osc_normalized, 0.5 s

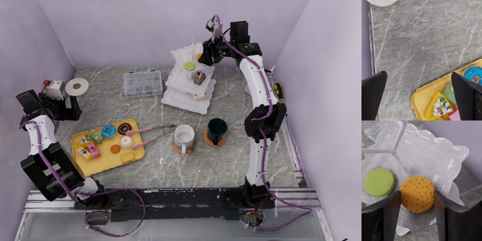R 535 -118 285, 54 72 -45, 79 -61 -3, 47. L 342 454 160, 80 -9 -59, -11 -99 1, 90. Camera -183 4 944, 52 -3 -86, -1 -100 2

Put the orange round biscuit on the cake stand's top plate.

[0.002, 0.002, 0.001, 0.000, 0.000, 0.000, 0.18, 0.000, 0.000, 0.000, 0.000, 0.000, 0.000, -0.98]
